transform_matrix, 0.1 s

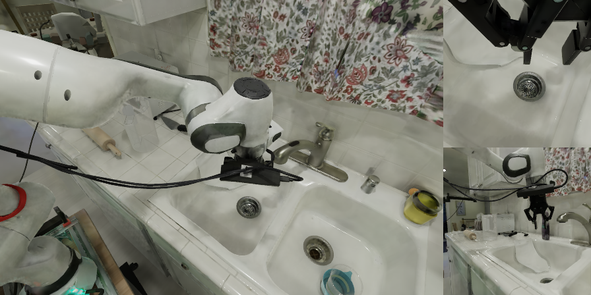R 539 -258 143, 15 5 -99, 57 -82 5, 40. Camera 187 -490 687, 51 50 -70, 70 -72 0
matrix: 0.806 0.571 0.155 0.539 0.570 -0.820 0.052 -0.258 0.157 0.046 -0.987 0.143; gripper: 0.040

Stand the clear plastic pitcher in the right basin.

matrix: 0.766 0.626 0.148 0.515 0.623 -0.779 0.074 -0.209 0.162 0.036 -0.986 0.165
